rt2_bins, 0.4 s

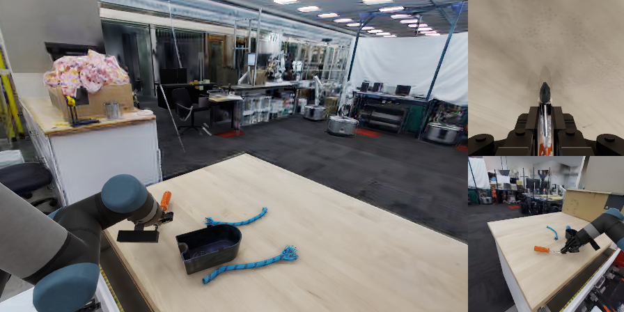R 417 168 37, 40 50 -77, -77 64 1, 8. Camera 192 -407 512, 63 67 -39, 74 -67 5

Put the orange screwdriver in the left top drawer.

0 128 128 147 113 155 109 255
